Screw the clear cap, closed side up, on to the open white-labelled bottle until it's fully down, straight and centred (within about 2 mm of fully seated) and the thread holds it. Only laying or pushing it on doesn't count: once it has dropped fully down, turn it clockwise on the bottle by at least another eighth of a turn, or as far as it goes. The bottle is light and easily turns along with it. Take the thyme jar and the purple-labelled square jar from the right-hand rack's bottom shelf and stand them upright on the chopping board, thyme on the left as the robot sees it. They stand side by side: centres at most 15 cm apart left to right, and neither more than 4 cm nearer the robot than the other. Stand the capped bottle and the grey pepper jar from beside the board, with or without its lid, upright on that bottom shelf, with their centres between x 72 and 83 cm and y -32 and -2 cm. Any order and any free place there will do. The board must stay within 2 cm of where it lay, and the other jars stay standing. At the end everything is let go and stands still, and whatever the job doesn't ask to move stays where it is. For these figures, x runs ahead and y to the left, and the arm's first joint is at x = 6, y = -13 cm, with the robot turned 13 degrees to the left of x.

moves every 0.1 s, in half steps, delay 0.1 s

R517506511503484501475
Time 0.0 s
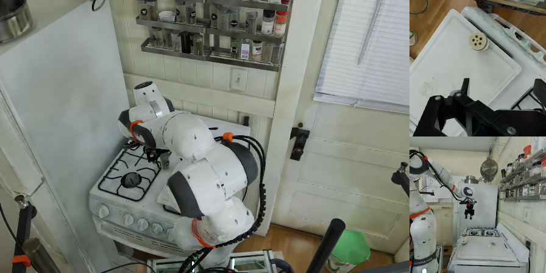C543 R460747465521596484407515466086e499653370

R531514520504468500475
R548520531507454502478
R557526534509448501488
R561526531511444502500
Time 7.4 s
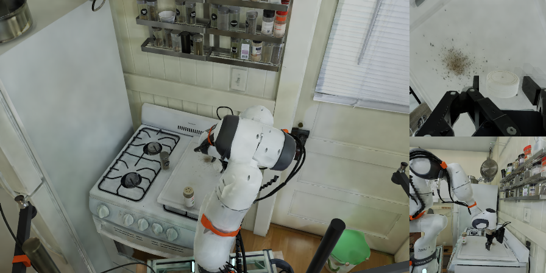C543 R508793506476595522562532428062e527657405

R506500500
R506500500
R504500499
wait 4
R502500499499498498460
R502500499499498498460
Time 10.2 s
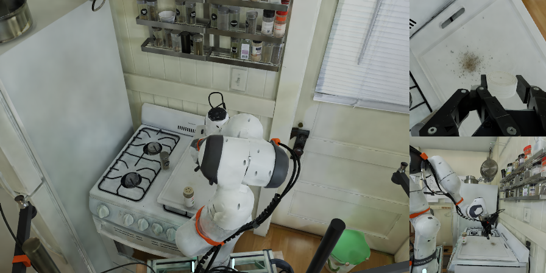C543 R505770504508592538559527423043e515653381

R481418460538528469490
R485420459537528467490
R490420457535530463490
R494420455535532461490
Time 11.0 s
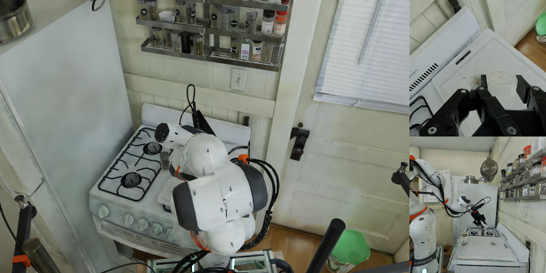C543 R498749494552566554547531417043e501656359

R482458447517538460490
R473474444508540463490
R466492442501542468490
R461512442493544470490
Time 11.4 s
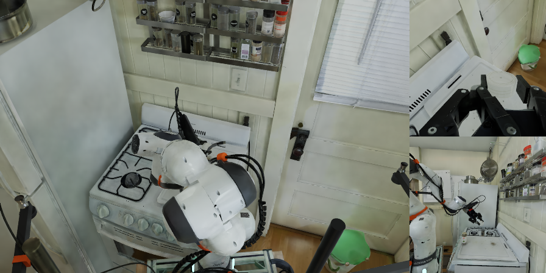C543 R496743485575548546537527411043e495656360

R459528441488546473490
R458538443484548474490
R458544443482548475490
R458546445480550475490
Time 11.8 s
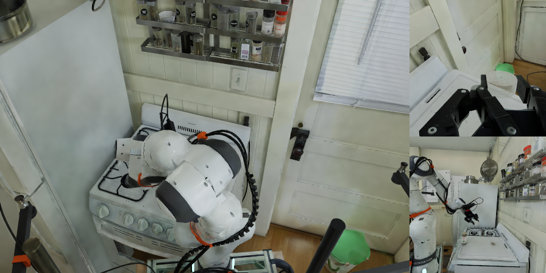C543 R491744475589536527521518404043e490654377

R458548443480550475490
R455548442480552475490
R454550440480552475490
R451550437480552475490
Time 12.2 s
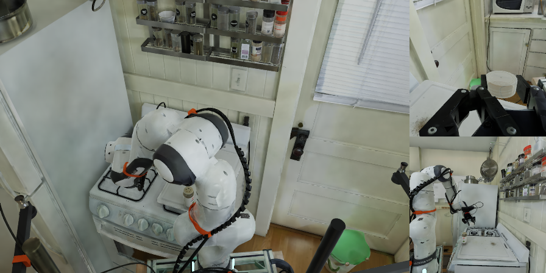C543 R487749466597524502500509400043e485655403

R450548435481552473490
R452550441485544476490
R458550451486536480490
R466546461489530483490
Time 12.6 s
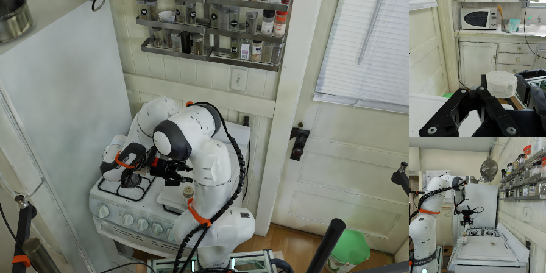C543 R482756457597511480479501402043e481664426

R474532471493522488490
R480526480497516493490
R484520487499510496490
R487516488501506497490
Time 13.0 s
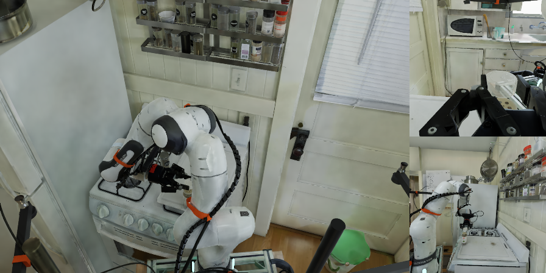C543 R480763455596506472472499404043e478671436

R489512489501506497490
R491512488
R493514488
R494518489
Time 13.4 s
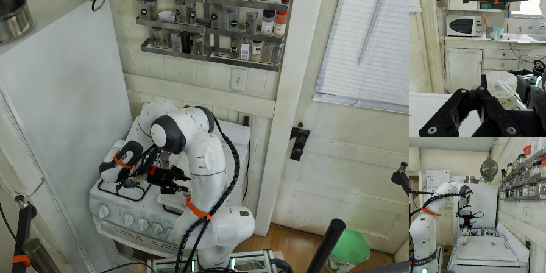C543 R479765455596505472472499404043e477673438

R494514489
R494510489
R492506490
R493504492
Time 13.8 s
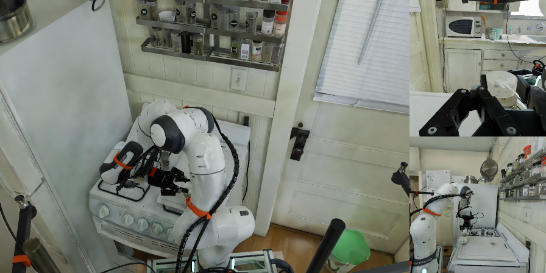C543 R479766455596504472472499404043e477674439

R493502492
R495502491
R495502491
R497502493
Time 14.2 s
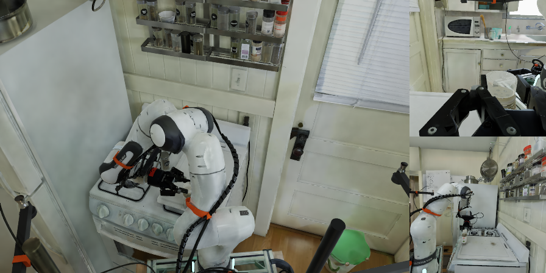C543 R479766454595504470470500404043e477674439

R499502496
hold
hold
hold
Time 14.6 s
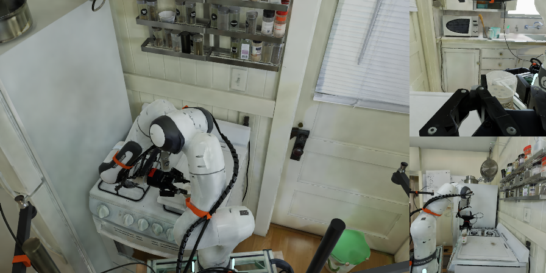C543 R478767454595505470470500405043e476674439

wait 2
R500504500
R498508501
R498512501
R500516500
R500520500
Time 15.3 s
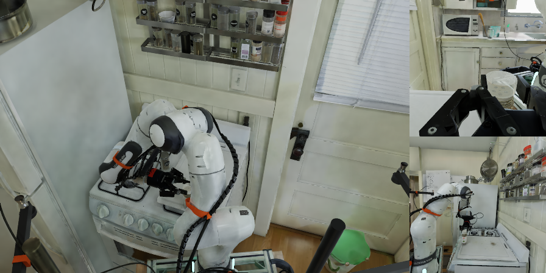C543 R478768454595506470470500405043e476674439

R500522500
R500518500
R500512500
R500508500
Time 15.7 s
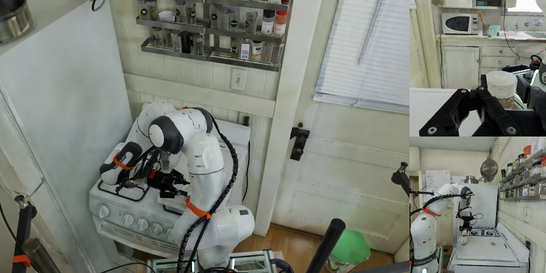C543 R478770454595506470469500405043e476675440

R498508501
R499506503
R499504503
R499502503
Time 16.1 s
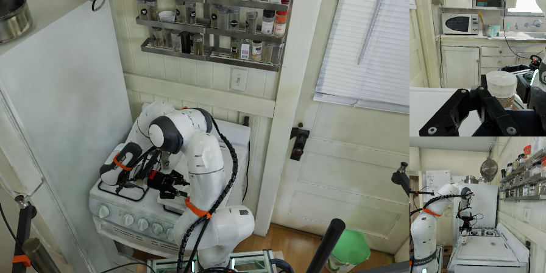C543 R478770453595505469469500405043e476676440

hold
hold
R501500502500498500523
R501500502500498500523
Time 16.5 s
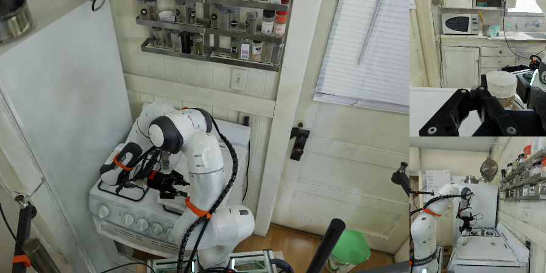C543 R478770453595505469469500405043e476676440

R501500502500498500523
R501500504500498500517
R501498504500498500508
R501498504
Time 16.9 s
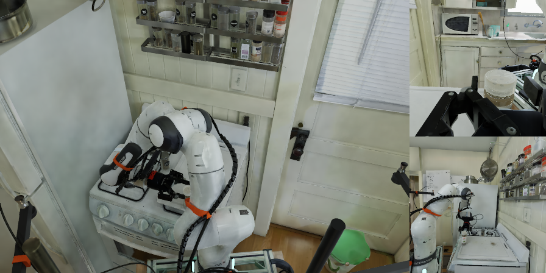C543 R478771453595505470469500405066e475676441

R501498504
R501498504
hold
hold
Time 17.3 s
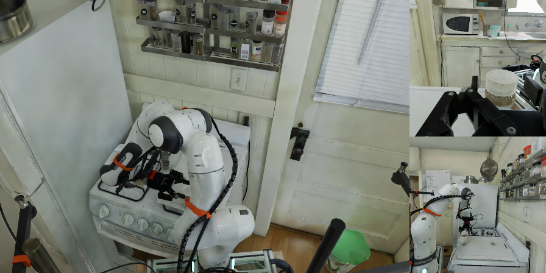C543 R478771454595505470470500405065e475676441

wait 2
R502498499495492515500
R502500499491484527500
R504498499487476539500
R512492498487472545500
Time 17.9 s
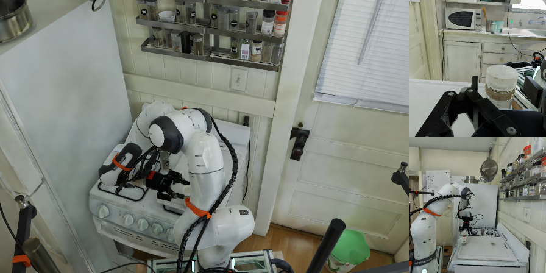C543 R476773454596513474475494403065e477673437

R520486497486468548500
R526486497486468548500
R530486495487466545500
R532486494487466545500
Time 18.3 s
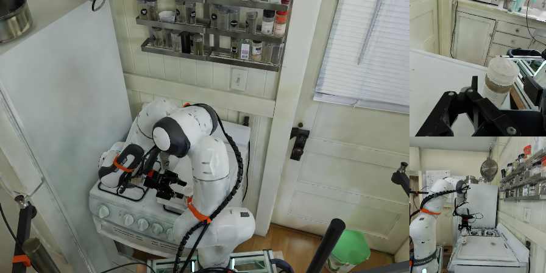C543 R475773455593535486492483402065e481663424

R531488491487468545500
R529488485487470545500
R528488483487472545500
R527488486489470545500
